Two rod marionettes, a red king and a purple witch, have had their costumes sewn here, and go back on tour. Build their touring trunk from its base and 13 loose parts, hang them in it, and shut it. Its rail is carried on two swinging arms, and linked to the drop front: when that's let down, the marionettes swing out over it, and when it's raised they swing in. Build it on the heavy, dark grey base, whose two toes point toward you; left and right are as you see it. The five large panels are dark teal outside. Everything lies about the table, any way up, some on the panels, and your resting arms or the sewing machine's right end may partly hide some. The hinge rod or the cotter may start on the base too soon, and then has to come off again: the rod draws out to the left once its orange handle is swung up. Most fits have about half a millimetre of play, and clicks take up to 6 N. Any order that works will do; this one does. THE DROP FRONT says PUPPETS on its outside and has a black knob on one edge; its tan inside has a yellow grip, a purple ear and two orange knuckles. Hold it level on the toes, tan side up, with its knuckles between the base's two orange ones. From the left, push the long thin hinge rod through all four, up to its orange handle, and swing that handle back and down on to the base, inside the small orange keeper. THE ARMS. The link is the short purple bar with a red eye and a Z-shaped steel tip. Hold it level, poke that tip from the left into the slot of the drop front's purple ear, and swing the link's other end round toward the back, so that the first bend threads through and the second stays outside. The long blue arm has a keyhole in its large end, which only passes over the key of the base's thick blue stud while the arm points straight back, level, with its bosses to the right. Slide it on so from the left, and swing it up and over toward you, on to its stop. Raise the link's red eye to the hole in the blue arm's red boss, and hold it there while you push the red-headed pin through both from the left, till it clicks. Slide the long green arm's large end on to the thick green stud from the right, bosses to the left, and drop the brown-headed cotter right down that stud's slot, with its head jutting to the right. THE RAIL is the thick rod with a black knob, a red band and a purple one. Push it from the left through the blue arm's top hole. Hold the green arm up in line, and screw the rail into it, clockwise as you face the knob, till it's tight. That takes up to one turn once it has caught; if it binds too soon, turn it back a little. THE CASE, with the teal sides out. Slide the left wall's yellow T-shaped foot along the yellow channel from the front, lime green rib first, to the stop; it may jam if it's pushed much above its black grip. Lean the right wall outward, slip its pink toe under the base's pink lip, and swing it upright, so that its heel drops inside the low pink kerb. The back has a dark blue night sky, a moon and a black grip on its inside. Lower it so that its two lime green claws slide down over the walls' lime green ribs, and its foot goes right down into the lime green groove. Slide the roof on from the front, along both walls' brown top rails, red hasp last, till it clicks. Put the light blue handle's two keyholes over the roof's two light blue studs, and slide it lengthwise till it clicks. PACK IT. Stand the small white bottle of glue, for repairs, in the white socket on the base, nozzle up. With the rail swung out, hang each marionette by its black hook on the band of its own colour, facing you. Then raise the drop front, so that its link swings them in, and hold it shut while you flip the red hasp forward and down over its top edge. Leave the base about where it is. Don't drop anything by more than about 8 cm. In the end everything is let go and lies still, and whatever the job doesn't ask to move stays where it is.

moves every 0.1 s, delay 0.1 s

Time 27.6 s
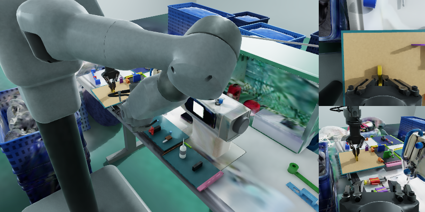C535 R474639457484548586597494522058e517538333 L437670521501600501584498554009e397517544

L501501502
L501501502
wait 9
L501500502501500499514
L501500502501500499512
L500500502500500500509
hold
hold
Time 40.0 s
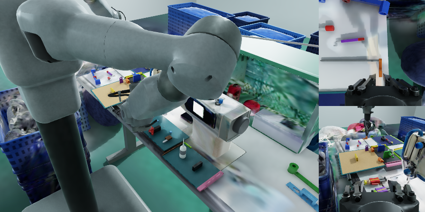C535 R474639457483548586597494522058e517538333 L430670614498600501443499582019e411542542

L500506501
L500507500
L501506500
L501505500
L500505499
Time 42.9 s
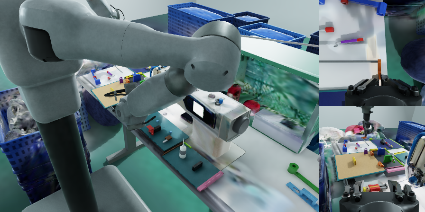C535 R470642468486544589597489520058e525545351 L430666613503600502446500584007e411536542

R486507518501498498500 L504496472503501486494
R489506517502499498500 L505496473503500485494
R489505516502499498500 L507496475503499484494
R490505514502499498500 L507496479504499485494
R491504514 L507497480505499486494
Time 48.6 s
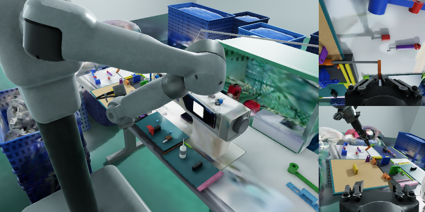C535 R461648485489538592595477521058e526561372 L440660577551576539443496582008e373520547

L512501475497504498500e488507501
L513501474497504498500e484509501
L513501472497504498500
L512501474497504498500
L508502480497503499500
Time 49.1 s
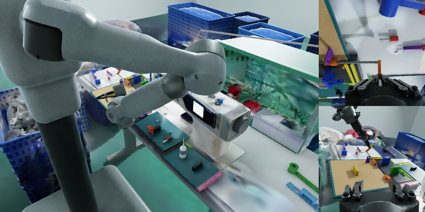C535 R461648485489538592595477521058e526561372 L442660572552576539443497582008e370522547

L508502479497503499500e490506500
L505502484e488507500
L504502486
L504502486
L503502487
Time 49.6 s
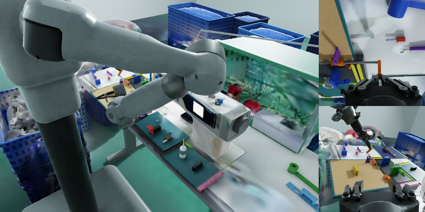C535 R461648485489538592595477521058e526561372 L444660569553576538444498583008e367524547

L503502488
L503502489
L503502490
L503502490
L502502491
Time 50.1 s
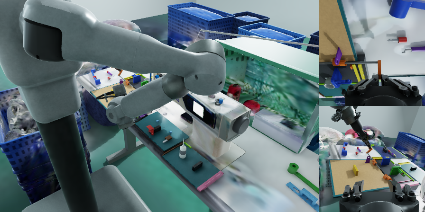C535 R461648485489538592595477521058e526561372 L444660567554576537444499583008e367524547

L500501495
hold
hold
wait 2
L500500501501496499508
L500501501502492498500
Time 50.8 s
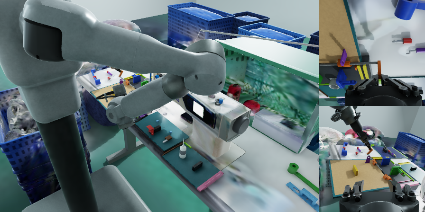C535 R461648485489538592595477521058e526561372 L445661565554576536445500584008e367525547

L501501498504494495500
L503499495505498493500e485522501
L502500493506500492500e480526500
L501500494506498492500
L503501492504498494500
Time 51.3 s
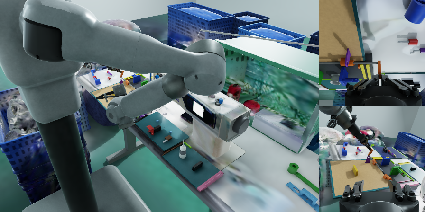C535 R461648485489538592595477521058e526561372 L446660563560567544441499581008e364533548

L504501491502499496500e491518499
L503500495502500497500e482516498
L500500499
L502500499
Le485509497
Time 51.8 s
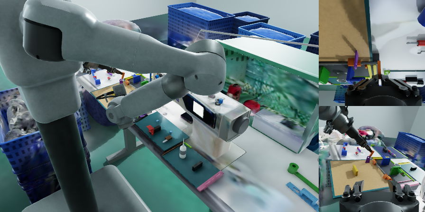C535 R461648485489538592595477521058e526561372 L448660559563562547441500581008e361540548

L500500500e479510496
L496500501
L496500501
L495500501
L495500501e486505496
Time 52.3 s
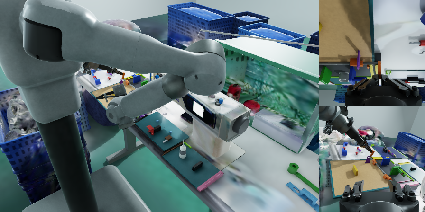C535 R461648485489538592595477521058e526561372 L448660558564561547441500581008e357542547

L494501501e485506496
L495501502
L497500503
L498500503
L497500504
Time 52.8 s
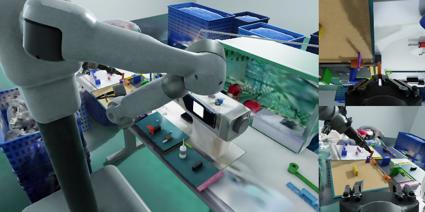C535 R461648485489538592595477521058e526561372 L447660557564562547441500581008e353544546

L498500503
L498500503
L499500502
L499500502
L499500502
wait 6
L501500500501501500500
hold
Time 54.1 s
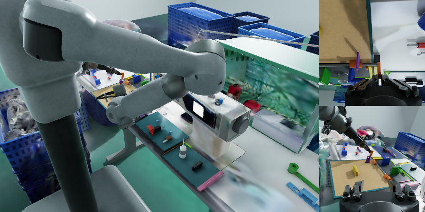C535 R461648485489538592595477521058e526561372 L447660557563561547441499581008e353544546

L501500499
L502500498
L503500496
L504500494
L505500493
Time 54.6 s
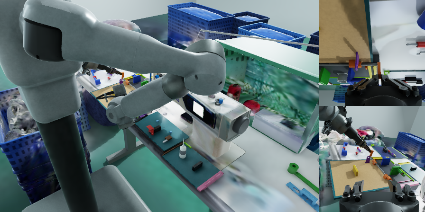C535 R461648485489538592595477521058e526561372 L447660558563561548440498580008e354544546

L505500492e500504500
L504500493e498503499
L503500495
L501500497
L501500497
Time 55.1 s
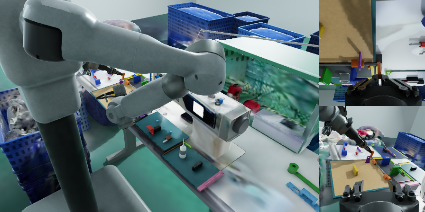C535 R461648485489538592595477521058e526561372 L448660556563561548441499580008e354545546

L501500497
L501500498
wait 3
L502500497
L503500495501501500500
L504500493
L504500493
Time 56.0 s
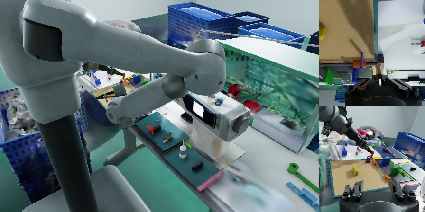C535 R461648485489538592595477521058e526561372 L449660555563561548441498581008e355545546

L505500492
L505500493
L504500495
L504500496
L504499496
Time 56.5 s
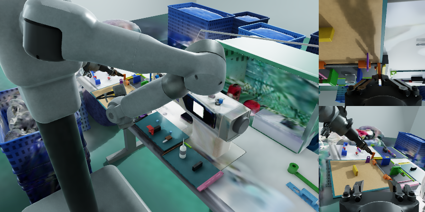C535 R461648485489538592595477521058e526561372 L450661552564561547442498581008e357546547

L505499495
L504499496
L503500499
L502500500
hold
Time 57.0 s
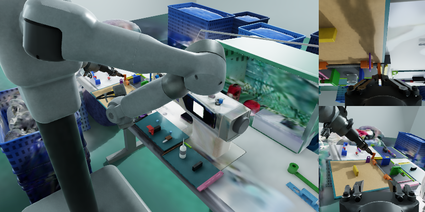C535 R461648485489538592595477521058e526561372 L451661551564561547442498581008e358546547

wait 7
L503500497499500501500
L505500494
L506500491
L506500491499500501500
L503500494
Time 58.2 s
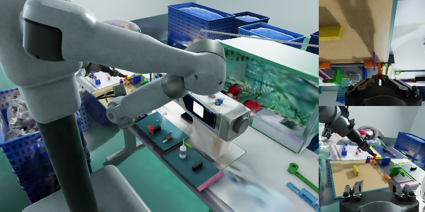C535 R461648485489538592595477521058e526561372 L453661550563562547441498581008e360547547

L501500496
L505500499498501503500
L508500501496501506500
L512499504495501507500
L513499504495501506500
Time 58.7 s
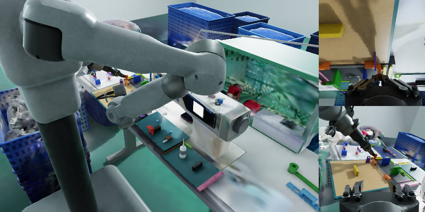C535 R461648485489538592595477521058e526561372 L454662550558568545441497581008e361545548

L512500505495501506500
L511502505495501506500
L510503505495501505500
L508503504496501504500
L506503504497501504500e509494501
